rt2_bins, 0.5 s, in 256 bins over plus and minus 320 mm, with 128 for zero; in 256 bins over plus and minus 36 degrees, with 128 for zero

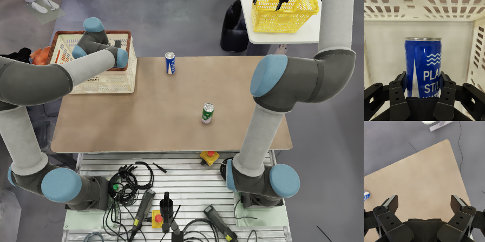R 678 -393 423, -1 1 -100, -40 -92 0, 85. L 635 331 83, 1 -1 -100, -100 0 -1, 50. Camera -149 -22 1045, 43 -1 -90, -2 -100 1

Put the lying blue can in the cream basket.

0 128 128 128 128 128 128 0 128 128 128 128 128 128 227
